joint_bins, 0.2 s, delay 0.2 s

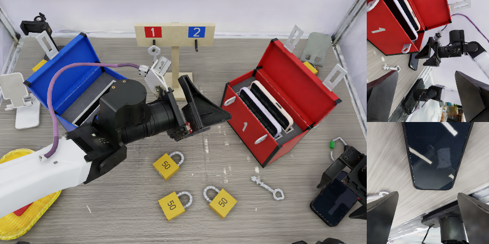R joints -34 80 47 -57 -1 16, 156 -392 61, 1 2 -100, -76 -65 -2, 86. L joints -43 88 53 22 20 -64, 277 -72 234, 43 -88 -21, -23 -34 91, 87. Camera 5 0 720, 48 -2 -88, -1 -100 2

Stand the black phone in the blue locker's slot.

128 128 128 128 128 128 254 128 128 128 128 128 128 255
